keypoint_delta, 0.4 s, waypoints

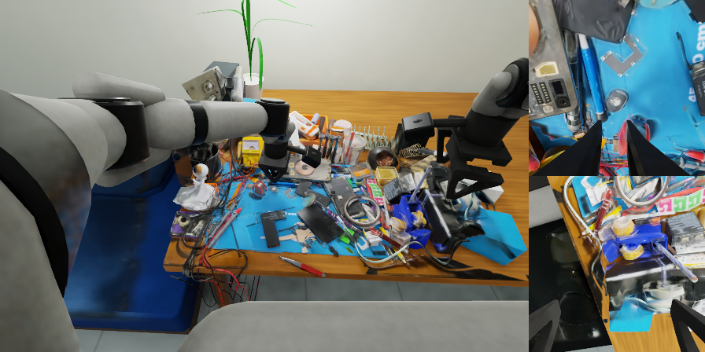R 330 341 326, 0 100 0, 26 0 97, 89. L 25 506 480, 0 100 1, -22 1 -98, 19. Base. Camera 561, 0 72 69, 100 0 0

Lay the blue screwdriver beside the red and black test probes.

R500500500 L504508511506500490499501501 B500500500
